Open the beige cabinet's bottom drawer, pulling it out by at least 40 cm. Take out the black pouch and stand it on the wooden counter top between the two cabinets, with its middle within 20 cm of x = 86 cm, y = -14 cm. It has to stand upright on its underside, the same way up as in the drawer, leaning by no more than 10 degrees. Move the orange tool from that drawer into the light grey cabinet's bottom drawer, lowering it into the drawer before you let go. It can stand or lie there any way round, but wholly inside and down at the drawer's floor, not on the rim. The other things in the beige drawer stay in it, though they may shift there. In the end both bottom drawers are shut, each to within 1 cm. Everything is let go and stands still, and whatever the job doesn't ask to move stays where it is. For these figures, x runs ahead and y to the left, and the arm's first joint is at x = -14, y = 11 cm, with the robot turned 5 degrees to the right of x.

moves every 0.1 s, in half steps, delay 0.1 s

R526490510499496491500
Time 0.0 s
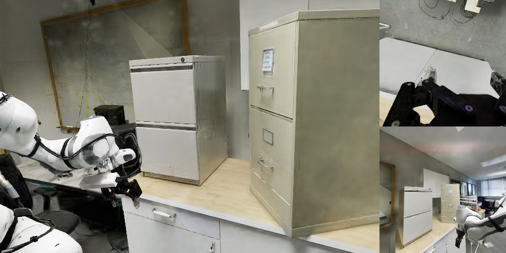C513 R437622454519598507407516534088e386518344

R554478521497494484500
R578468531495490477500
R590462539494490473492
R595462545494488473492
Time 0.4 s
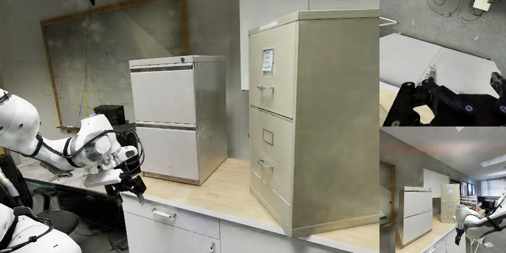C513 R443619456527596506408523531088e386517346

R594464547492488472494
R594464547492488472500
R594464547492486472500
R594464547494488473500
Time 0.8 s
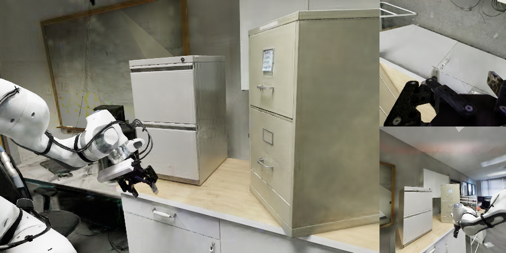C513 R456613461540591505411538525081e386515354

R592462546494488473492
R592462546494488473492
R592462546494488473493
R592462548494490473500
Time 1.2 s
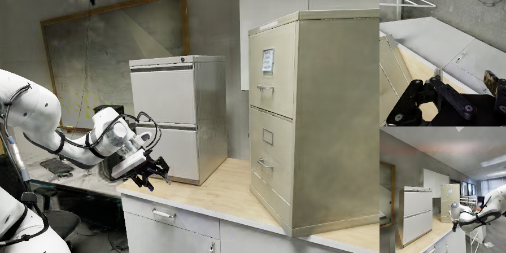C513 R470608466552585506416551518072e388513361

R592462548494490473500
R593462551496490473500
R593464551496490473492
R593464551496490473492
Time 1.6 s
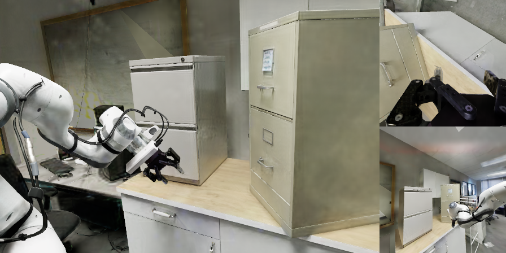C513 R483602472564577506423563510072e391512368

R591464550498490474494
R591464550498490474500
R591462550498490474500
R593462551498490474500
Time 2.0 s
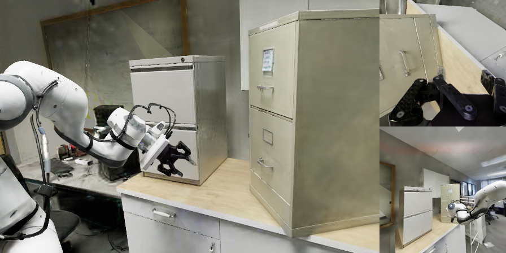C513 R496597477574567508432574504064e397512375

R592462553498490474492
R592464553498490474492
R587466551499490477494
R567474540499492483500
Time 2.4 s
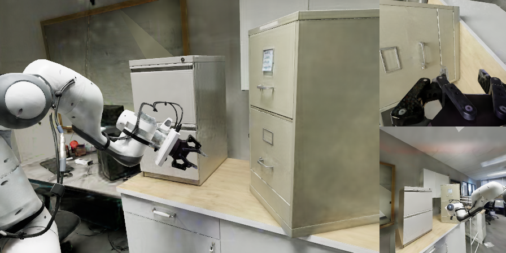C513 R509591482582556510443582498056e404511380

R558478535500494485500
R551478531500494485500
R545478529500496485500
R541480524502496488500
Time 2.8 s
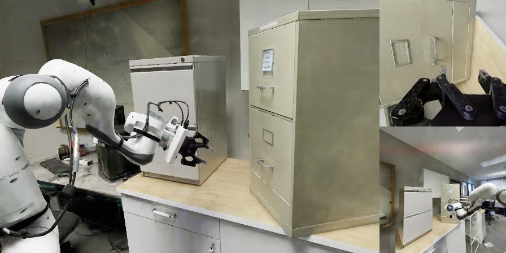C513 R517588486586550513450587494057e410512383

R536482520501498490500
R532484517501500490500
R529484515501500492500
R527486513501500492500
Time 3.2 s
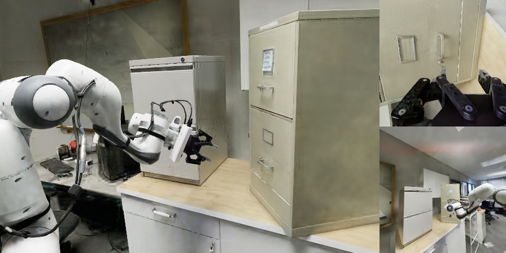C513 R521587489587546515454589493057e413512385

R527486513501500492500
R526486510501500492500
R521488507502502494500
R517490505502502494500
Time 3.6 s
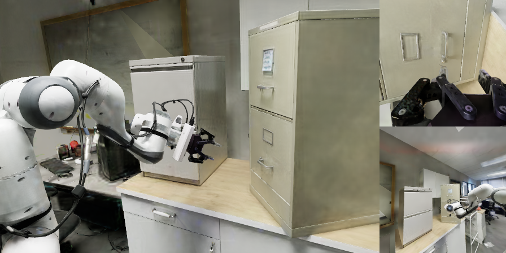C513 R524586490588544516456590492057e415513386

R513490504
R510492501
R510492501
R510492501
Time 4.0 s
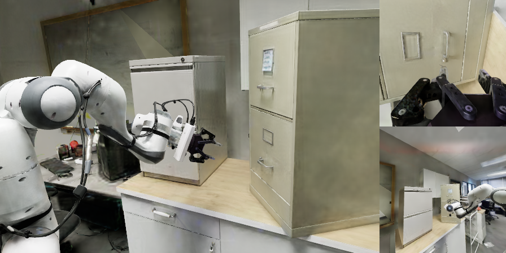C513 R525585490589544516457590492057e415513386

R508494502
R506496502
hold
hold
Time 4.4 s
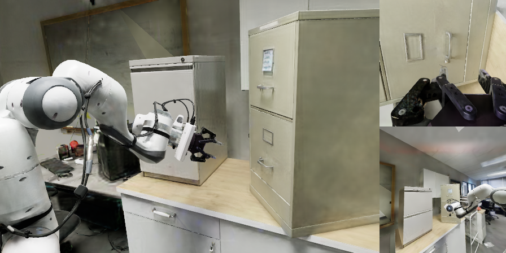C513 R526584491589542515458591493057e416513386

hold
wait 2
R527512502500500500494
R553522504500500500494
R575532507499500502495
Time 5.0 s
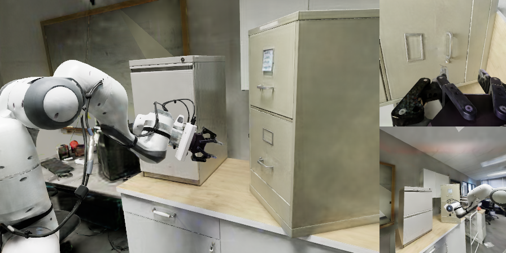C513 R527584491590542515459591493053e417513387

R591542512
R596544516
R594544520
R593544524503498503495
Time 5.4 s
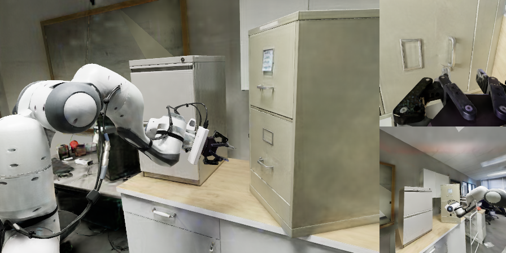C513 R539589490590541513459591493051e426516390

R591542525503496503495
R589542524
R589542524501496503500
R591542525501496503500
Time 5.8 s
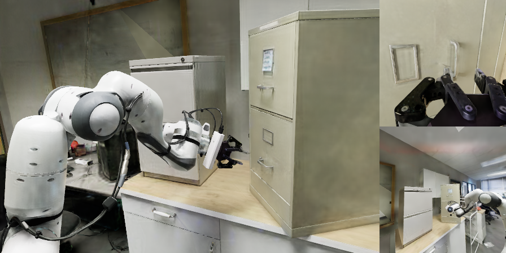C513 R553595491590541513459591493045e437521394

R578538525501494504500
R571536527501494504500
R565534525501492504500
R553526523499492502500
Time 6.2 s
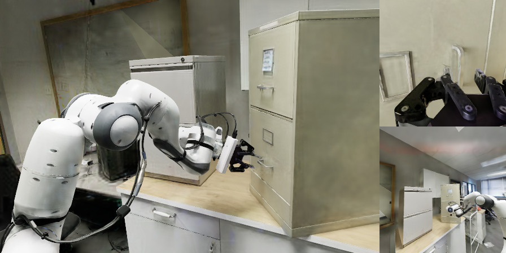C513 R565600493590541512459591495045e446527397

R541522522497492501500
R524516518497492503460
R512510516497492503460
R502504513495492503460
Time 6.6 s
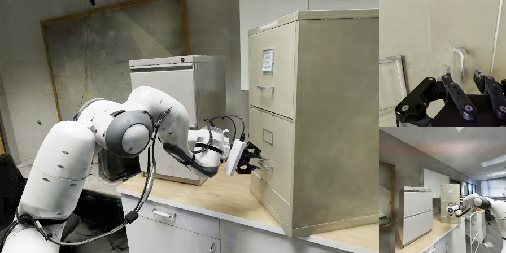C513 R571603494590541513459591497039e451531399

R499502510495492503466
R498502508495492503475
R499496508496492501484
R498490506496494501488
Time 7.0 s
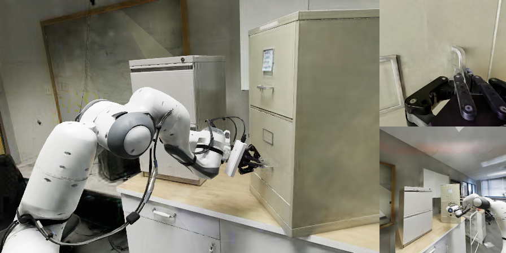C513 R571604495590542513458591496012e452532399

R498490506496494501488
R498490506496494501488
R498490506496494501490
R498490506497494501490
